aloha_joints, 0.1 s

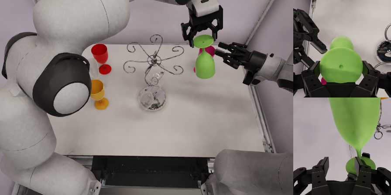R joints -15 -12 -12 -151 90 93 5, 465 -263 360, 48 88 -1, -87 47 17, 47. L joints -19 18 -27 -84 -8 106 83, 462 -184 403, -12 -28 -95, -18 95 -25, 72. Camera -98 9 947, 50 2 -87, 3 -100 -1
[-0.324, 0.310, -0.474, -1.467, -0.148, 1.852, 1.451, 0.85, -0.270, -0.202, -0.203, -2.635, 1.565, 1.629, 0.090, 0.55]

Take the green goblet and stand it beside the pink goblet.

[-0.271, 0.295, -0.483, -1.519, -0.259, 1.980, 1.532, 0.38, -0.268, -0.192, -0.208, -2.621, 1.540, 1.571, -0.130, 0.55]
